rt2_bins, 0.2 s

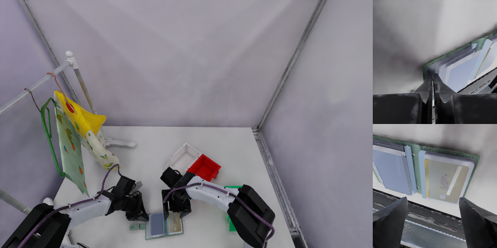R 172 -5 56, -7 27 -96, 15 -95 -28, 65. L 175 120 15, 8 -54 -84, 15 -83 54, 0. Camera -59 -36 893, 68 -3 -73, -1 -100 3

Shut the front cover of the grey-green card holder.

0 128 128 124 124 127 128 59 128 128 128 128 128 128 255
